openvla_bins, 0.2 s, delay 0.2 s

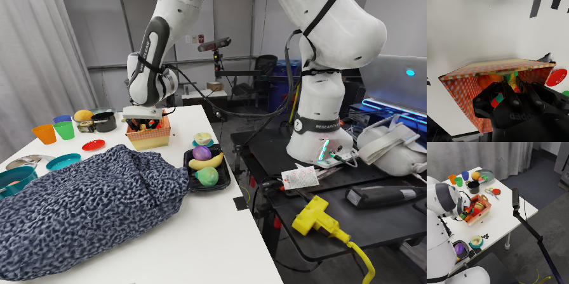R -312 -34 837, -19 76 62, -96 0 -29, 29. Camera 418, -3 -88 -48

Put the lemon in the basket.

128 128 128 128 129 127 150
